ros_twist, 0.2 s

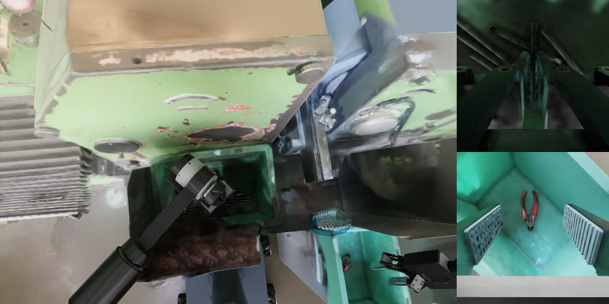R 183 -478 239, -28 30 -91, 71 70 1, 62. L 457 17 205, -3 -3 -100, 63 -78 1, 5. Camera 459 26 1037, 18 -6 -98, -8 -100 5

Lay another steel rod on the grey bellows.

right_twist: {linear: {x: 0.000, y: 0.000, z: 0.000}, angular: {x: 0.00, y: 0.00, z: 0.00}}
right_gripper: {position: 0.063}
left_twist: {linear: {x: -0.003, y: -0.007, z: 0.114}, angular: {x: 0.00, y: 0.00, z: 0.00}}
left_gripper: {position: 0.000}
